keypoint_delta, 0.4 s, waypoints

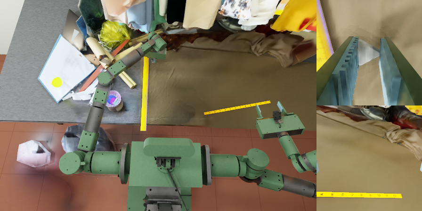R 517 816 277, 2 40 92, 96 -27 10, 86. L -13 1093 690, 2 99 11, 98 0 -17, 17. Camera 1119, 1 95 32, 100 -2 0

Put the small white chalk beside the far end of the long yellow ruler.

R500500500500500500500499500 L500505500484501503517501497
